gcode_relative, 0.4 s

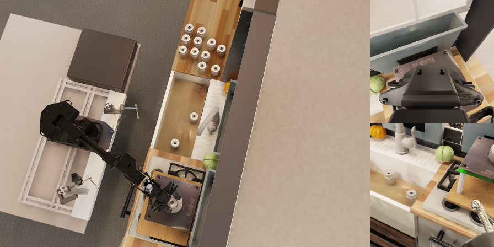R 364 -149 212, 61 -26 -74, -39 -92 0, 34. Camera 399 -114 1241, -5 20 -98, 97 24 0

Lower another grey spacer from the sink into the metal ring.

G91 G1 X-0.3 Y-1.5 Z-12.4 A-0.4 B0.9 C0.0 S0.0
